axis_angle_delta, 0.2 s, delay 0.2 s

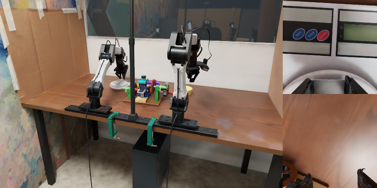R 259 -271 206, 24 -1 -97, -88 -43 -21, 39. L 553 328 64, 27 0 -96, 0 -100 0, 33. Camera -982 -405 575, 88 32 -36, 34 -94 0

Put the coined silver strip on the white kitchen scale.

right position: 0.0 0.0 0.0; rotation: -0.55 0.84 -0.05 0.1; gripper: 4.0
left position: -0.7 0.1 -1.0; rotation: 0.01 1.00 -0.08 1.1; gripper: 0.0
